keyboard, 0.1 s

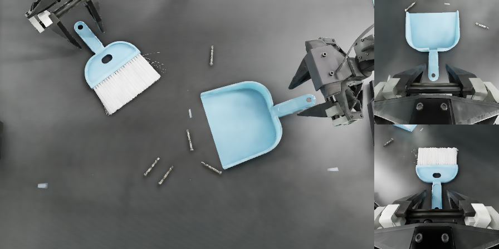R -197 720 368, 47 68 -56, -77 1 -64, 49. L 208 702 229, -55 83 -13, -25 -1 97, 48. Camera 743, 0 97 25, 100 0 0

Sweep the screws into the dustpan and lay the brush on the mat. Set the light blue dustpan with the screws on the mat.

R> f3 x2 L> x1
